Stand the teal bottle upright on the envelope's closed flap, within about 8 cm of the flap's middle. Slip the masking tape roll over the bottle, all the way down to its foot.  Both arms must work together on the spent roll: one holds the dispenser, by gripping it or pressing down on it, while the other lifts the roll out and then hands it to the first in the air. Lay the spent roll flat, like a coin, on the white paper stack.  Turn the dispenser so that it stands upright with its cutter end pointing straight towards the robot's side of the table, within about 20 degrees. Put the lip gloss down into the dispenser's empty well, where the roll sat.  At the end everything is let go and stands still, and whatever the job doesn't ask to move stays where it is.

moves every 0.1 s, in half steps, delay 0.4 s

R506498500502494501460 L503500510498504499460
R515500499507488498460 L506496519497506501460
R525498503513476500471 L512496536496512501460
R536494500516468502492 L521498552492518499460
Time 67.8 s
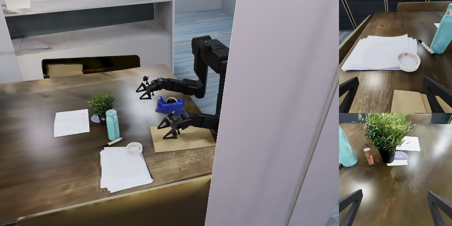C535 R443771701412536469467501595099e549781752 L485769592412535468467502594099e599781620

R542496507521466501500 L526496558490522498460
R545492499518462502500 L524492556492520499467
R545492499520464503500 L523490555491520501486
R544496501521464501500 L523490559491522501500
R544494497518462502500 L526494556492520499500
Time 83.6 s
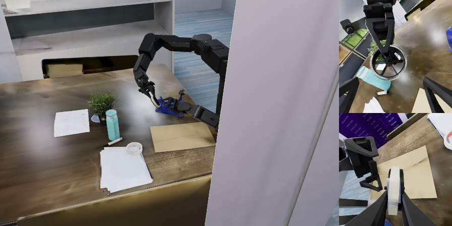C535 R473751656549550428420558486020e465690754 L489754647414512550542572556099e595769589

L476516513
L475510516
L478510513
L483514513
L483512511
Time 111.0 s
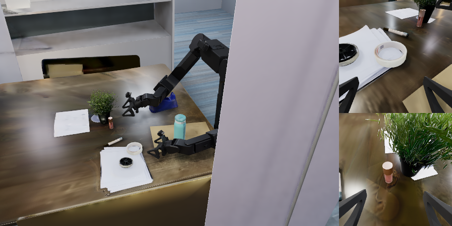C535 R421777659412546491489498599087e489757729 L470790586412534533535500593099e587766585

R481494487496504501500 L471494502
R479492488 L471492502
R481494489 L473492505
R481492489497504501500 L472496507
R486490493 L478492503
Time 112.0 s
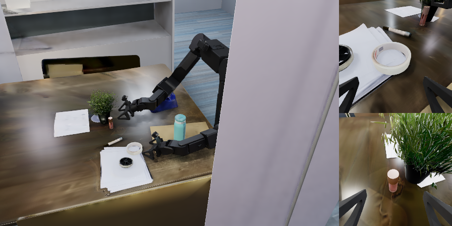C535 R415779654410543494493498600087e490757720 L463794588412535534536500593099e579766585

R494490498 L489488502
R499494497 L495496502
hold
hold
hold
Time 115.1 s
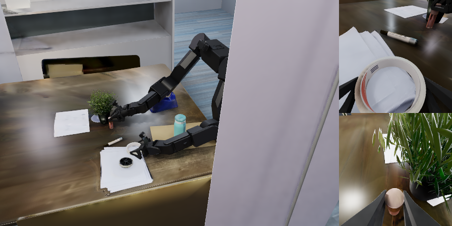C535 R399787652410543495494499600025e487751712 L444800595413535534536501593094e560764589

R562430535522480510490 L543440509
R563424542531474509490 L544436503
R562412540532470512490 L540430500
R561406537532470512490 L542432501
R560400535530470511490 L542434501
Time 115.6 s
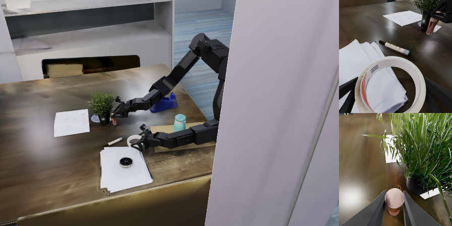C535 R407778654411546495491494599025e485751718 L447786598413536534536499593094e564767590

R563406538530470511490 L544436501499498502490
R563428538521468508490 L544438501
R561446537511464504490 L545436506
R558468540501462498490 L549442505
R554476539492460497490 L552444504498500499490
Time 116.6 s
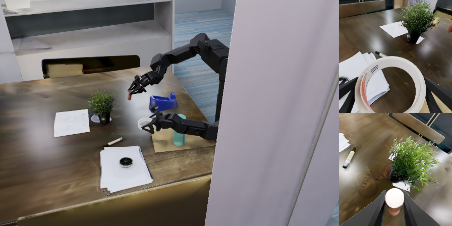C535 R433749674419545463445461574025e478729765 L464757602414537534536497593094e577770591

R545488551493466495490 L564454511495500496490
R545504553497468490490 L564460513495504496490
R544512550497468490490 L561462514496506501490
R542524549500468487490e545462551 L559484509497510503490
R536532554503470486490 L556500510498516506490e565480473
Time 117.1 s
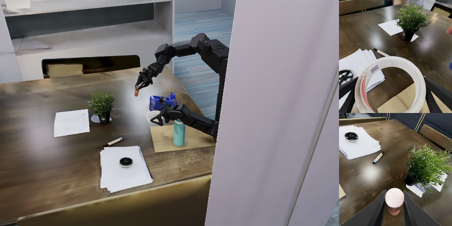C535 R446745682440543433420472553025e488719789 L477747604416543533536497593094e583769589

R528530553501472485490 L554514503501516504490e571478475
R530530553501472485490 L554518503501518504490
R530532553501472485490 L552518504502518505490
R532534552503470486490 L551520501503518503490
R535538551504472484490 L552524498502514501490
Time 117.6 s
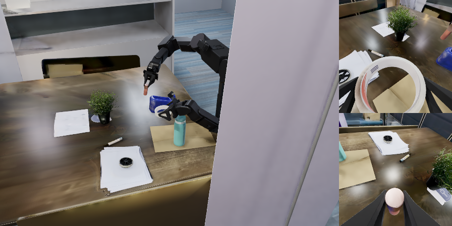C535 R460747690473544414404483521025e498709802 L489741607418540541544498590094e592767585

R535536549503472486490 L554526498502512501490
R537536545503482492490 L552522502501506498490
R531532537506494496490 L543518499
R541530534506496496490 L537510503
R544528527504494495490 L533504508
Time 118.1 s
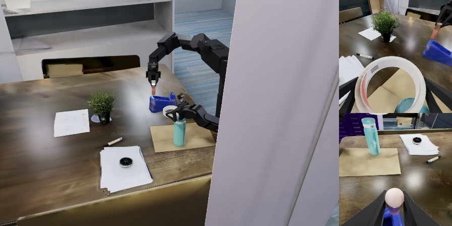C535 R472752700508542410401496489025e501704806 L501743610424533555559501581094e604763583

R540524519505494493490 L527502508
R532520516504496495490 L523502506
R532518516 L521500506
R532520516 L519502505
R529518515 L519500507
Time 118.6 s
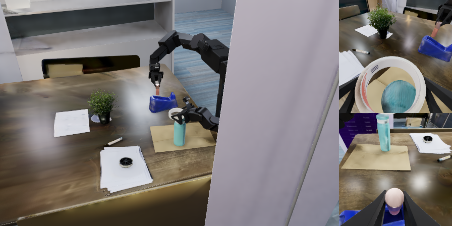C535 R478756706515542410402498482025e504702808 L509747610424534556559499581094e614763586

R529518515 L519500507
R529518515 L519500507
R527516514 L515500505
R521512512 L513500505
R516512510 L511500504
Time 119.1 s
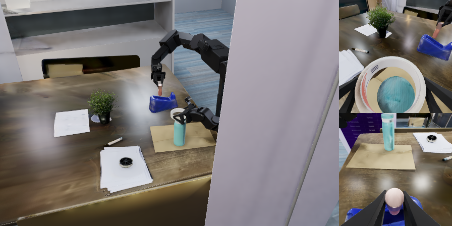C535 R482758707516542411402499481025e505701808 L511747610424534556559500581094e616762587

R514512509 L511500504
R514512509 L509500503
R514512509 L509500503
R511508506 L507498505
R506504502 L506498502
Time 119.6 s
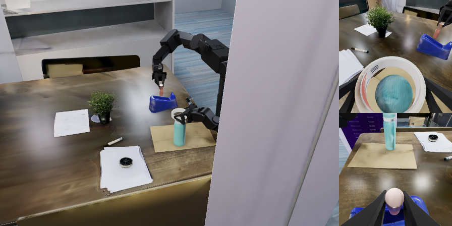C535 R484758708517542411402499481025e506701809 L512748611424534556559500581094e617762587

R504502501
hold
hold
hold
hold
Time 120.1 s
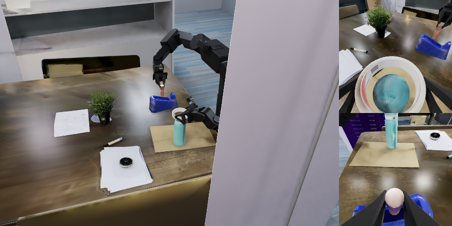C535 R485759709517543411402500481025e506700809 L513748611425534556560500580094e618762587

R501504503 L500502500
R501510504 L498506499
R502514507 L499532497
R499516508 L497558497
R497518508 L496580492506496496490
R494520506 L493584495508496496490
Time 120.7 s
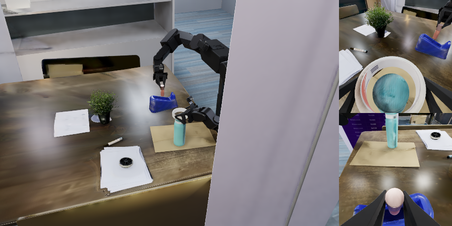C535 R486760709518543411402500480025e506700809 L513747611425534556560500580094e618762588

R494522504 L494586494506496496490
R495516502 L494554494506496496490
R494522500 L496556494506496496490
R492530499 L496570499
R495538496 L494586498506494496490
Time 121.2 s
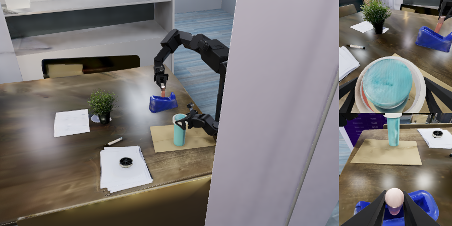C535 R487764711518543412402500480025e506701809 L514762612425533558562503578094e619767595

R497530497 L494562498506494496490
R495526496 L494558498505496498490e490514528
R492530497 L494568498e488514527
R495534496 L496572499506498496490
R495530496 L492558499506496496490
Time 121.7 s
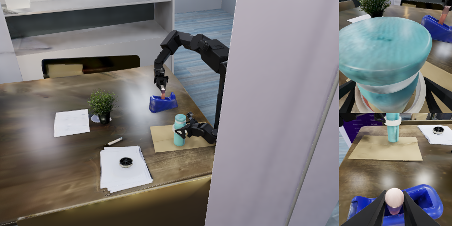C535 R487770711518544412402500480025e506704808 L513776612425534557561501579094e618772605

R495522496 L487542500506496500490
R495520496 L484532498e495498490
R495518496 L484524498e507488470
R495516496 L501530503496504494490
R495512496 L505532504
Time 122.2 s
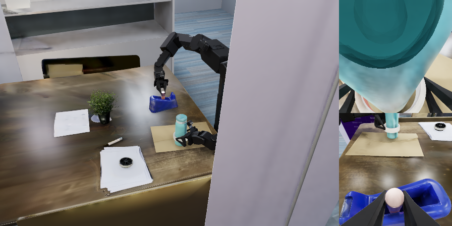C535 R487775711518544412402500480025e505707807 L515790612426535557561501579094e616775611

R495512496 L501528504e509490482
R495512496 L501526504e510486474
R495512496 L509532505500504494490
R495512496 L504530501
R495510496 L501522503
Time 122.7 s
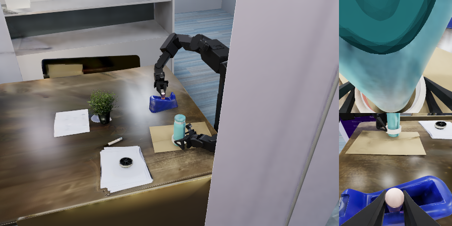C535 R487777711518544412402500480025e504708807 L512794611423532556559502580094e616774608

R495508496 L499514504e501496492
R495506496 L499510504e499496491
R495506496 L503512503
R497504497 L503510503
R499504497 L501510503
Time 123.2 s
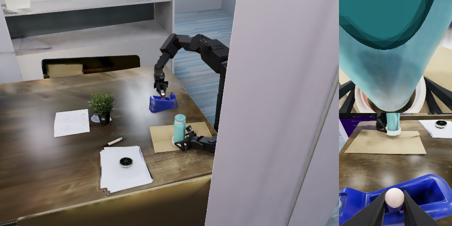C535 R487779711518544412402500480025e504709806 L513797611424532556560502580094e618772606

L501508504
L499506502
L499502502
hold
R501498503502500501522 L503498499500500500514
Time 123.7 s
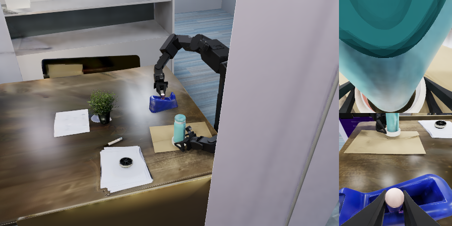C535 R486779711517543411402500481025e504710806 L513798611424533556560501580094e618772605

R501496504502500501522 L508498495500500500507
R498474516499500502519 L532490477500500500506
R495454526 L550480461e547460460
R492454527 L545484459e544460456
R483438536 L549466460494502498500
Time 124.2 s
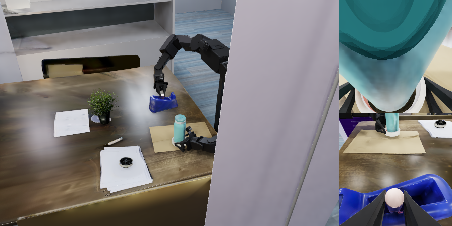C535 R486780711517543412402500481034e504709806 L513798612425533557560500580095e619771604

R480418548 L549434458
R470422553500504506500 L549440460493502502500
R474440542500504506500 L538452465491502501500
R486462514 L516468487e522468474
R489478500 L508486496e512480483
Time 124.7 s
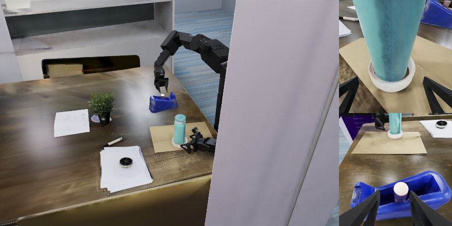C535 R487773718519544412402502480045e506703809 L523793604424532557559497580099e627764597

R491482497 L504496501
R491482497 L500496506
R491482497 L498494506
R494486498 L499494504
R498492499 L499496504
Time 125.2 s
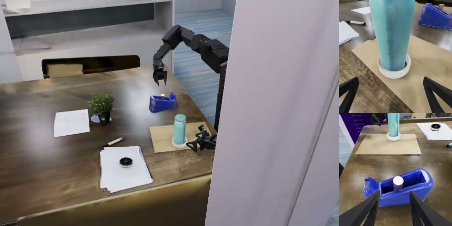C535 R485765725517544412402502481045e511694812 L530786598424534556559500580099e634756592

R498496499 L499498502
hold
hold
hold
hold
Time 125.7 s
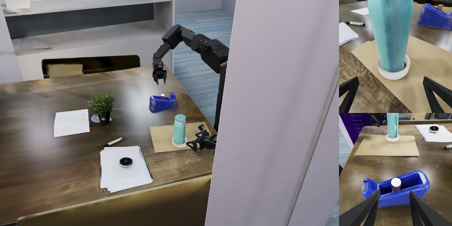C535 R484763725517544412402500481045e511693812 L530785598425534556560501580099e634756592

hold
hold
hold
hold
hold
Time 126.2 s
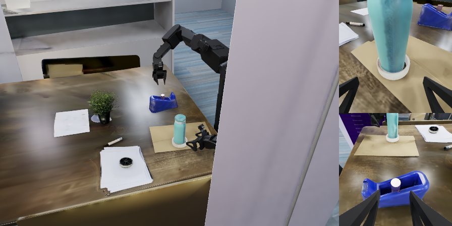C535 R484763725517544412402499481045e511693812 L530785598425534556560501580099e634756592

hold
hold
hold
hold
hold
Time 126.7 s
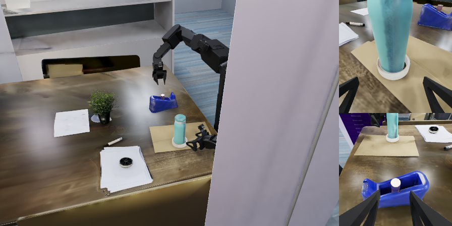C535 R484763725517544412402499481045e511693812 L530785598425534556560501580099e634756592

done
